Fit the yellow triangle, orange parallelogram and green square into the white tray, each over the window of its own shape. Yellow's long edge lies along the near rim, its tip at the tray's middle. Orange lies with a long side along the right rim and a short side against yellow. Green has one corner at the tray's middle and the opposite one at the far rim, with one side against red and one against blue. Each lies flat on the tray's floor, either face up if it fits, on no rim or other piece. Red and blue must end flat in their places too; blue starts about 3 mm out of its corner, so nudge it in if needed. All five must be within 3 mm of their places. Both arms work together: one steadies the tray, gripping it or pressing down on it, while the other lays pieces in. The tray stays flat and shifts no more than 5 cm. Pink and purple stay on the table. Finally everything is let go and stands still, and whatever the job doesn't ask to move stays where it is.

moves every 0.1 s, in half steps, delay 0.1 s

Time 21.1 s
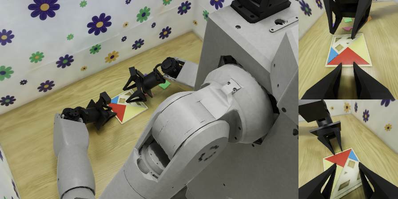C554 R477755439414550487487504599059e614731386 L466765424564556552558508419030e463712295

R553508556494556500500e536500445 L501504497
R563510555495554497500e537498447 L501504497
R574516551494552496500e537496447 L499504498
R582520544493550492500e538494449 L499504498
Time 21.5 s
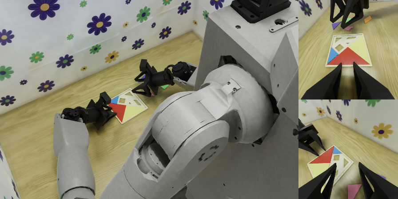C554 R487755451415550516522506597059e620731377 L466765424564556552558508419030e463712295

R587522538492548490500e536494452 L501504497
R588522529492542490500e533492455 L501504497
R584522524494536489500e531492460 L501504497
R578522518496532489500e526492466 L501504497
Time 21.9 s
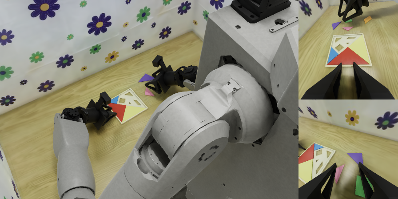C554 R505759460429557542555507583059e626729368 L466765424564556552558508419030e463712295

R565518512497526491500e522492471 L499504498
R551514506496518493500e518494477 L499504498
R533510504496510495500e512496485 L501504497
R515506501e506498494 L501504497
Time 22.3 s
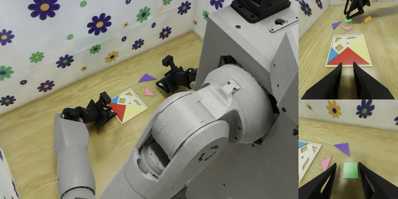C554 R514761462439562549566506575059e629728364 L466765424564556552558508419030e463712295

R506502500 L501504497
R504502499 L501504497
R506504500 L501504497
R504504501 L499504498
R504504501 L501504497
R504502501 L499504498
R504502501 L501504497
L499504498
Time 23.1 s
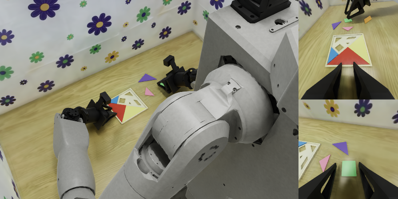C554 R515761462439562550566506574059e630728364 L466765424564556552558508419030e463712295

L501504497
L501504497
L499504498
R502510499 L501504497
R506522498 L501504497
R508526497 L501504497
R508528497500502500500 L499504498
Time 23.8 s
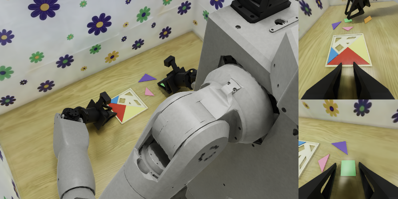C554 R516764462439562550567506574059e630728363 L466765424564556552558508419030e463712295

R504520499 L499504498
R499514498 L501504497
R499510498500500500494 L501504497
R499510498500500500494 L499504498
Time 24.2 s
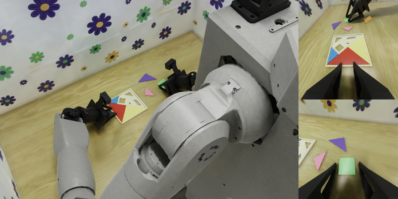C554 R516766462439561551567506574057e631728363 L466765424564556552558508419030e463712295

R499508498500500500489 L501504497
R499506498499500498489 L501504497
R499506498499500498489 L501504497
R502508499499500498489 L501504497
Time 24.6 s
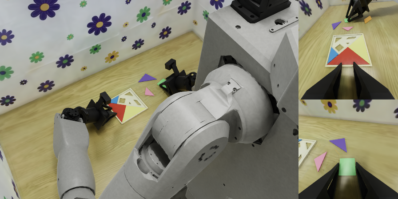C554 R516766462438560551567506574042e631728363 L466765424564556552558508419030e463712295

R502498499499500498490 L501504497
R502488499499500498491 L501504497
R502476499499500498494 L499504498
R498466501500500500505 L501504497
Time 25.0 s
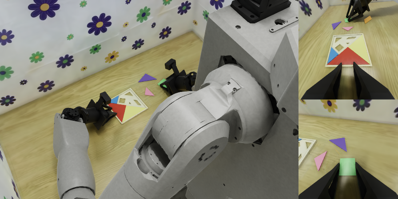C554 R517766462440562550567506574041e631728363 L466765424564556552558508419030e463712295

R498470501 L501504497
R494472502e507500508 L501504497
R496482501e508500510 L501504497
R496488501 L501504497
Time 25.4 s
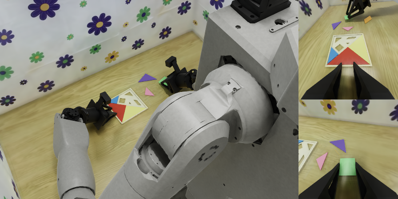C554 R518763462441563551568505573041e631728363 L466765424564556552558508419030e463712295

R494490500 L501504497
R491490499 L501504497
R491488499 L501504497
R493490498 L499504498
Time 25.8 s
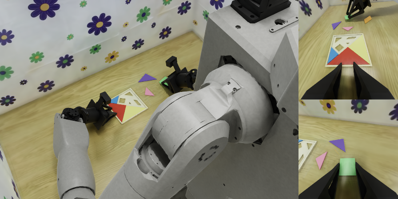C554 R518762462441563550568505573041e632728363 L466765424564556552558508419030e463712295

R496494501 L501504497
L499504498
L501504497
L501504497
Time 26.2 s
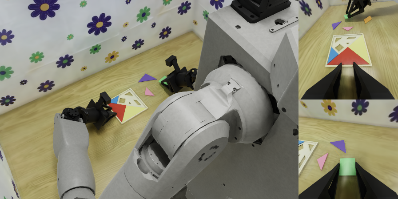C554 R517762462440562551568505573041e632728364 L466765424564556552558508419030e463712295

L501504497
R484494491500494500500 L501504497
R469490483500488500500 L501504497
R438486468501476502500 L499504498
R419488462502470499500 L501504497
R409490461502466499500 L501504497
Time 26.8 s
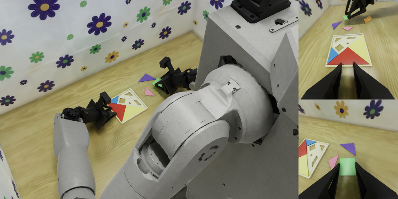C554 R505759455432561540556507583041e630729370 L466765424564556552558508419030e463712295

R410494465502466499500 L501504497
R411494469504466499500 L501504497
R411498469504466499500 L499504498
R409502468502468499500 L501504497
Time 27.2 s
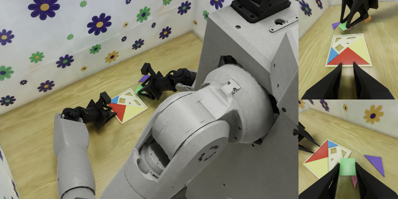C554 R487759444424561522533507594041e624730383 L466765424564556552558508419030e463712295

R409504468503468501500 L501504497
R437508481504478501500e464496561 L501504497
R463508496504488501500e479496543 L501504497
R485504507 L499504498
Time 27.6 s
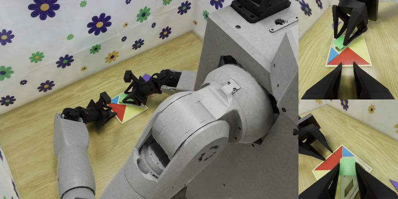C554 R473760438422561509516506598041e618730393 L466765424564556552558508419030e463712295

R497504505 L499504498
R504504505 L501504497
R503502503 L501504497
L501504497
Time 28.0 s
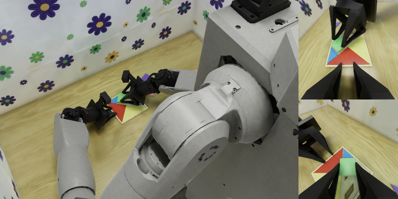C554 R473761439422561509516505599041e617730395 L466765424564556552558508419030e463712295

L501504496
L499504496
L501504497
R506510504500500500490 L501504497
R511518509 L499504498
R512522511 L499504496
R510522509 L501504496
R505514503 L501504497
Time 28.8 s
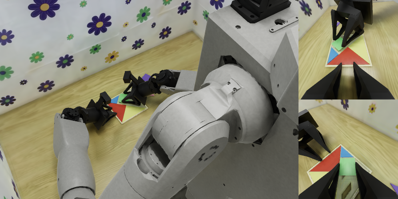C554 R474764441422561510516505599041e618729395 L466765424564556552558508419030e463712295

R501508497 L499504498
R501504497497502499514 L499504498
R501502497497502499514 L501504496
R499494498500500500512 L501504497
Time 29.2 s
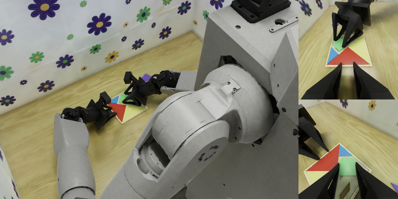C554 R475765441422561510516505598052e618729395 L466765424564556552558508419030e463712295

R499488498 L501504497
R497490499494500500500 L501504496
R493492498488500502500 L501504496
R494498500492500503467 L501504497
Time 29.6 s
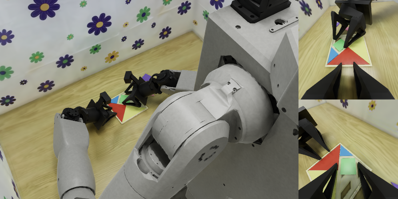C554 R475763440421561507516509598054e618729395 L466765424564556552558508419030e463712295

R496504501498502501467 L501504497
R495508497498500501479 L499504498
R494510496e499498509 L501504496
R497512497 L501504496
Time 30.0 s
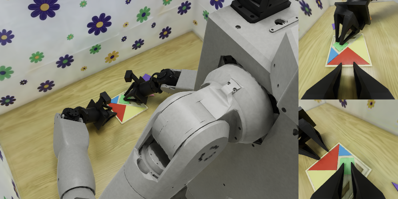C554 R475765441421561507517511598019e618729395 L466765424564556552558508419030e463712295

R497512499 L499504496
R498508501 L499504498
R496506499 L501504497
R494506496 L501504496
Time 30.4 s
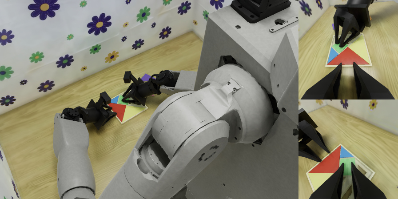C554 R473765440420560506516511598020e617729396 L466765424564556552558508419030e463712295

R492506496 L501504497
R497508497 L501504497
R499508498 L499504498
R501508497 L501504496
R501508497 L501504497
R501508497 L501504497
R501508497 L501504496
R499508498 L499504496
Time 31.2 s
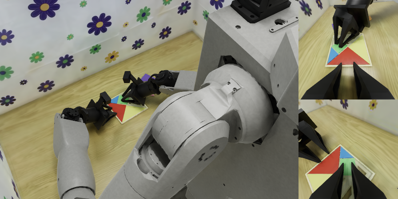C554 R473765440420560507516511598020e617729396 L466765424564556552558508419030e463712295

R501506497 L499504498
R502506499 L501504497
R502504499 L501504497
R502504499 L501504496
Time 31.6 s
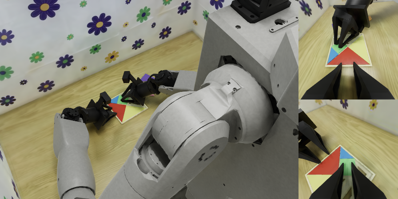C554 R472765440420560507516511598020e617729396 L466765424564556552558508419030e463712295

R499504498 L501504496
R497504497 L501504497
R496504495 L499504498
R496504495 L499504496
R499504496 L501504496
R499504496 L501504496
R501504496 L501504497
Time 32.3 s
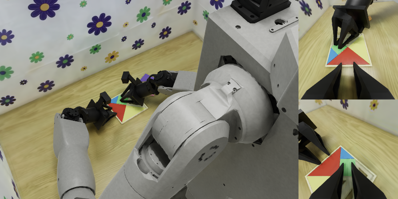C554 R471765440420560507516510598020e616729396 L466765424564556552558508419030e463712295

R501504496 L501504496
R501504497 L499504496
R501504497 L501504497
R501504497 L501504497
R501504496 L501504496
R501504496499494498500 L501504496
R500506494499488498500 L501504497
R500506494499490498500 L501504497
R503504501 L501504497
R504502501 L501504496
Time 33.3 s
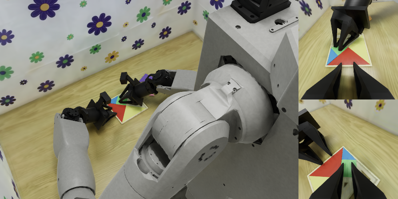C554 R470765438420561503511511599020e615729398 L466765424564556552558508419030e463712295

R504502501 L501504496
R504504501 L499504498
R504504501 L501504497
R504502501 L501504497
R504502501 L501504496
L499504496
L499504498
L501504497
R494492502 L501504496
R487482505 L501504496
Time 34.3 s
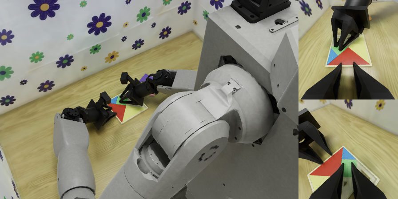C554 R471765438421561502511511599020e615729399 L466765424564556552558508419030e463712295

R487476505 L501504496
R488470502 L501504497
R488468502 L501504497
R488468502503498508500 L501504496
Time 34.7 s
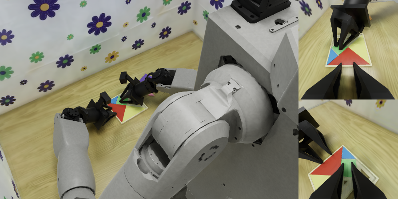C554 R471765438423564502512511599020e615729399 L466765424564556552558508419030e463712295

R487470505503498508540 L499504496
R489472504502500506540 L499504498
R487474500500500506527 L501504497
R485474501501500508507 L501504496
